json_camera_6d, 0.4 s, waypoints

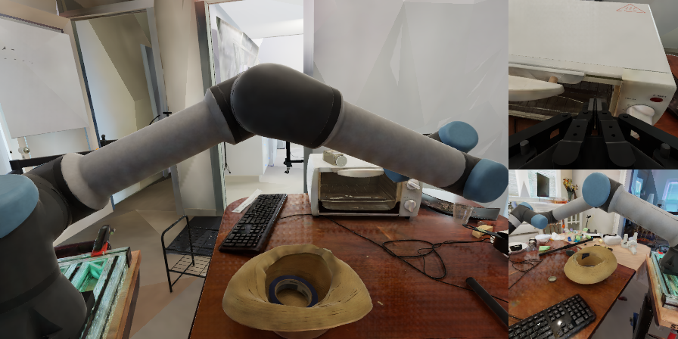R 471 28 842, 5 35 93, 100 -6 -3, 1. Camera 455, -5 -96 -28
{"arm": {"position": [0.471, 0.028, 0.842], "rotation": [-0.049, -0.933, 0.356, 0.998, -0.062, -0.025], "gripper": 0.001}}

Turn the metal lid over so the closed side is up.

{"arm": {"position": [0.412, 0.142, 0.819], "rotation": [-0.384, -0.779, 0.496, 0.895, -0.182, 0.407], "gripper": 0.000}}
